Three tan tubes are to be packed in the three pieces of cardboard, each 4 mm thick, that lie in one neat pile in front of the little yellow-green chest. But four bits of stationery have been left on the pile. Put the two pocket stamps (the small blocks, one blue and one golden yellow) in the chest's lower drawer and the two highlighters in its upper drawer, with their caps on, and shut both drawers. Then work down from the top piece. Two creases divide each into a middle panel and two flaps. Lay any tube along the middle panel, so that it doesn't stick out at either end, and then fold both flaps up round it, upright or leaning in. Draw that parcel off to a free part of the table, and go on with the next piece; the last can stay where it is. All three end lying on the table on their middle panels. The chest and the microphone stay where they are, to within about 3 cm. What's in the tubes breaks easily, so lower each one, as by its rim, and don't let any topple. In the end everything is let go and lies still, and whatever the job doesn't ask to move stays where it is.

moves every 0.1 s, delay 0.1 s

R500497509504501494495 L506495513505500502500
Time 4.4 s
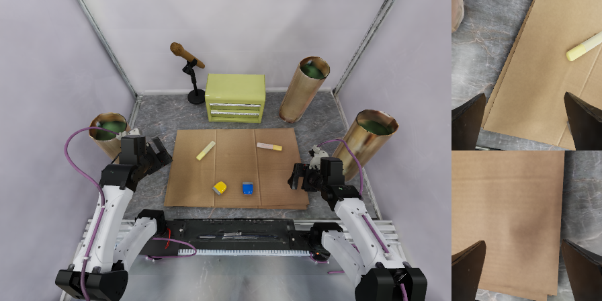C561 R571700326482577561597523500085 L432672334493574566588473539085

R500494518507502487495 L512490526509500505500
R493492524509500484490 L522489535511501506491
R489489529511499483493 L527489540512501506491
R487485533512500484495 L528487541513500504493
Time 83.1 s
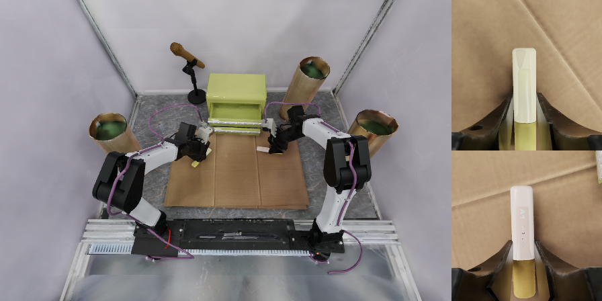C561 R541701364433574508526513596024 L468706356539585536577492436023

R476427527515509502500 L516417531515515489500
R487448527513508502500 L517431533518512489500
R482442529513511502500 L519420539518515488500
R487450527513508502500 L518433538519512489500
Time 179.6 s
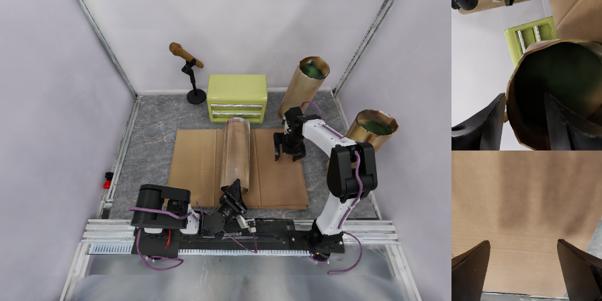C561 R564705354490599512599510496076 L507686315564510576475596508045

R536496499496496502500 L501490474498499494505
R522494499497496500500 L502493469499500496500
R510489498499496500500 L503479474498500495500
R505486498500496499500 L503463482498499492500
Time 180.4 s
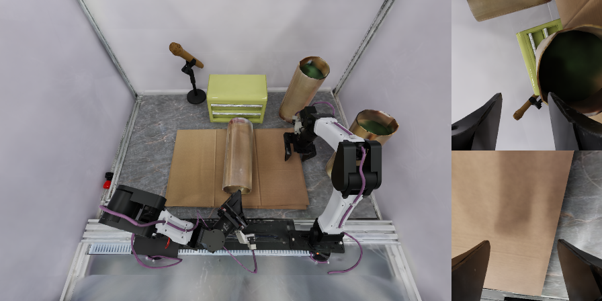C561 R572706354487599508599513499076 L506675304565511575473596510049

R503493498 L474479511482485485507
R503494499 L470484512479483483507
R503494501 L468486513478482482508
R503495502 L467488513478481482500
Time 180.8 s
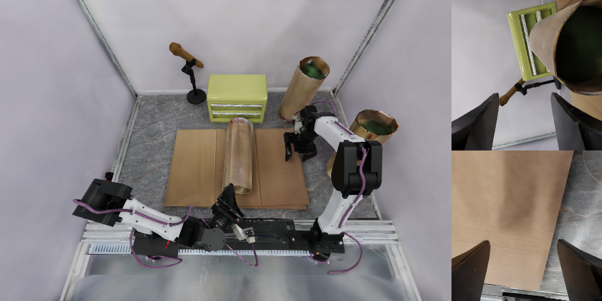C561 R572705353487599507599513500076 L499671306556518581482598491056

R503497503 L464490515478480482506
R502500502 L463492515478479483500
R501501502 L462493517478478483506
R501502501 L462492517478478483500
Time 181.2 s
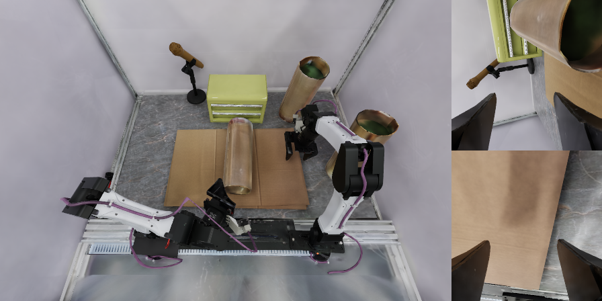C561 R573704354487599508599513500076 L488669310542530586497595469064

R500502501 L464494516477479482506
R500502501 L466495514477480481500
R500502501 L469496513476480480506
L472496511476481480500
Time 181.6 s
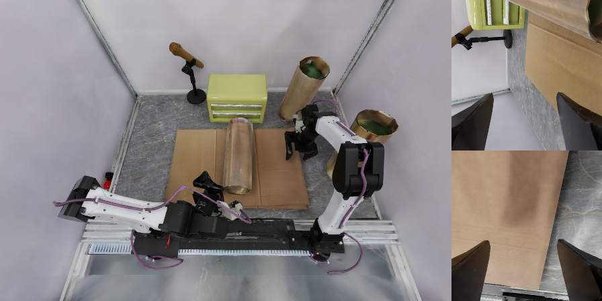C561 R573704354487599508599513500076 L478669314529540587511589455069

L476496510476481480505
L479496509476482479500
L482497510477482479505
L485497510478483478500
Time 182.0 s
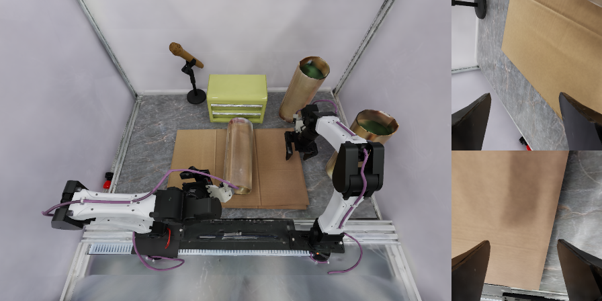C561 R573704354487599509599513500076 L468669319517555582531576442074

L488498511479483478500
L491498512480484478500
L494500514481485478500
L497501515483486478500
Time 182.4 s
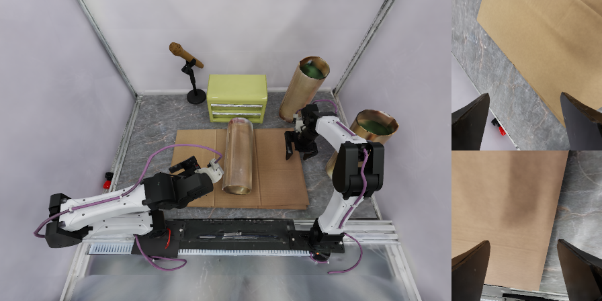C561 R573704354487599509599513500076 L459672323507569572552559438076

L500502518485486478500
L503502521486487478500
L506502525488487478500
L508503528489487478500
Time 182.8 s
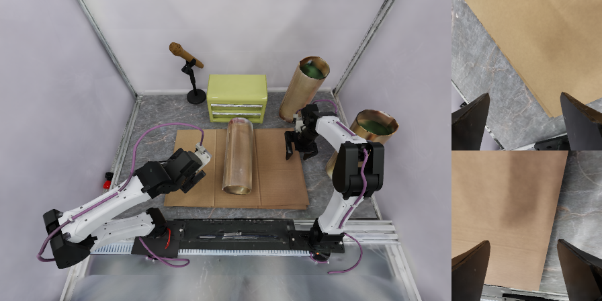C561 R573704354488599509599513500076 L451678326501581558571540442076

L509505530490488479500
L509504533492488479500
L509503535493487479500
L508503537494487479500
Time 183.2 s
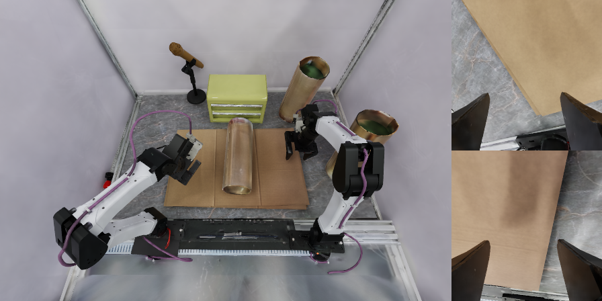C561 R573704354488599509599513500076 L447686330499592540584523451076

L508502539495486479500
L506503541495485480500
L506505541495485480500
L505506542495484481500
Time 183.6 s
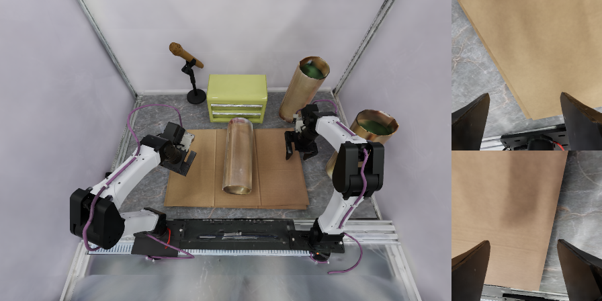C561 R573704354488599509599513500076 L443693336503597524593506465076

L505507542496483481500
L504506542496483482500
L506500536500487485500
L506498534502489487500
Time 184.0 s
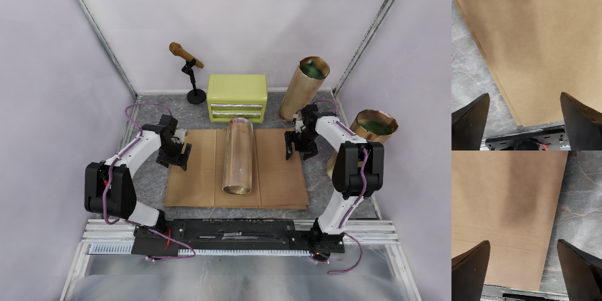C561 R573704354488599509599513500076 L441699342510599510598492482076

L506496532503490488500
L504497533503490489500
L502498531503490490500
L503495527504492492500
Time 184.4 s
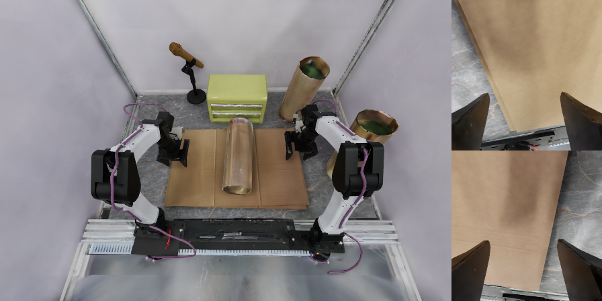C561 R573704354488599509599513500076 L440702345514599506599486490076

L503493526506493492500
L503492527506494493500
L502493526505493493500
L501495527505493493500
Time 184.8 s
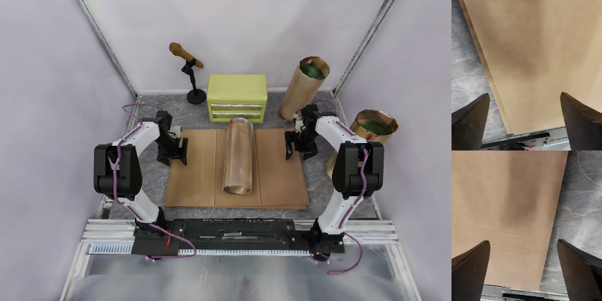C561 R573704354488599509599513500076 L440704348516599504599484495076

L501495524505494494500
L502492522505495494500
L503490521507496495500
L504489520507497495500
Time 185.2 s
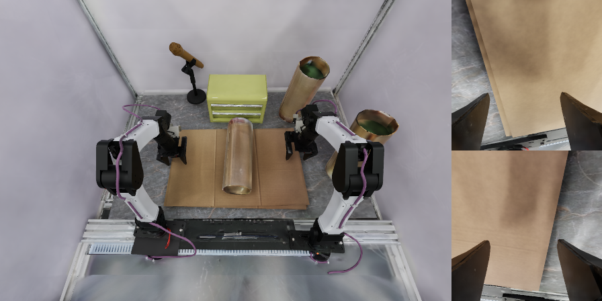C561 R573704354488599509599513500076 L439705349517599502599483498076

L504489519507497495500
L503489519507497495500
L503489519507497495500
L503491516507497496500
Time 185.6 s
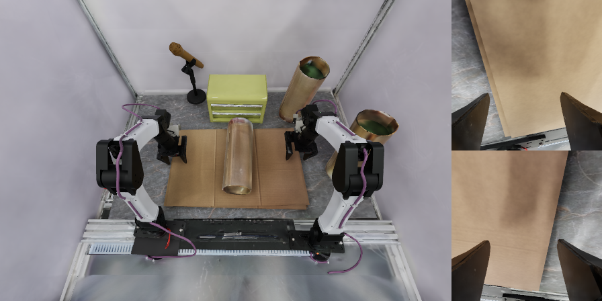C561 R573704354488599509599513500076 L440704351519598504598481500076

L502494511505498497500
L502497507504499498500
L501497505503500499500
L500497504
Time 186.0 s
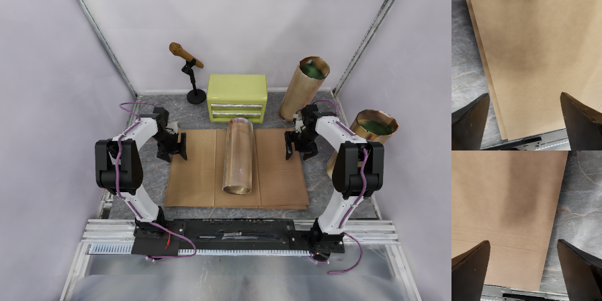C561 R573704354488599509599513500076 L440703353521597507598479501076

L500498503
L500497502
L500498501
L500498501
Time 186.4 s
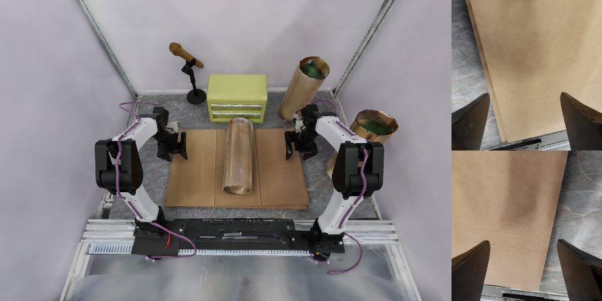C561 R573704354488599509599513500076 L440703353521597508598478501076

hold
hold
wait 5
R499506497499500505500 L501507497500500505500
R498512496499500510500 L503512496500500508500
